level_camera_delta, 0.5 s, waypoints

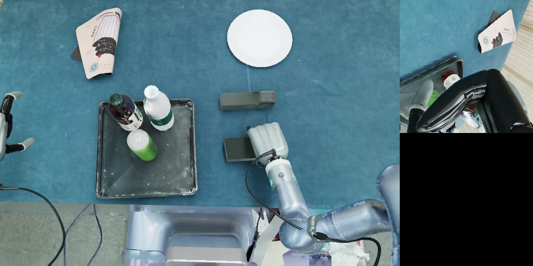R 152 838 178, -41 91 -8, -21 0 98, 59, tips -35 90 120, -48 139 134, -49 80 93, -60 80 76, -71 82 58. L -416 673 213, 43 72 55, -2 -60 80, 99, tips 21 64 142, 33 153 149, 41 67 105, 50 71 82, 66 73 70. Camera 866, -1 97 26, 100 1 0

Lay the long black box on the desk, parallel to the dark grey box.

R499502497499500500454t500500500i500500500
